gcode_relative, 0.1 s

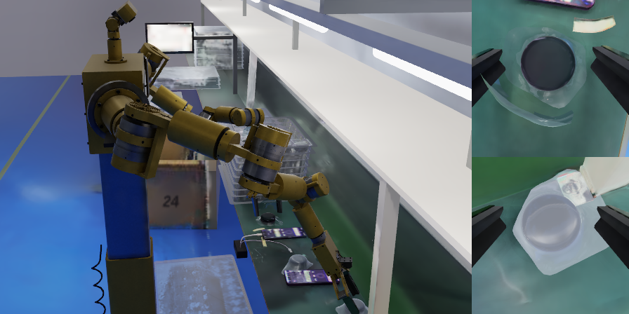R 604 -498 30, 48 -17 -86, -34 -94 -1, 81. L 467 88 35, 6 -33 -94, -98 -18 0, 81. Camera 83 -1766 958, 13 93 -34, 99 -14 0

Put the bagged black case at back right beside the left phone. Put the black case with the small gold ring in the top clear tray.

T1 G91 G1 X0.0 Y0.0 Z-1.4 A0.0 B0.0 C0.0 S82.1
T2 G91 G1 X0.1 Y0.0 Z-3.5 A0.0 B0.0 C0.0 S81.9
